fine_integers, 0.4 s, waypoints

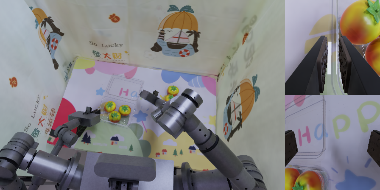R 433 -39 97, 49 36 -80, -23 -83 -51, 78. L 326 250 54, 60 -35 -72, -16 -94 32, 11. Camera -35 -39 1180, 40 2 -91, 9 -100 1
43312,-3853,9700,-25571,4925,-5935,7800,32618,25011,5449,26226,-624,9265,1148

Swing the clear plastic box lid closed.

44136,-3685,8176,-25551,4849,-5994,7800,32534,25176,5324,26241,-567,9234,193
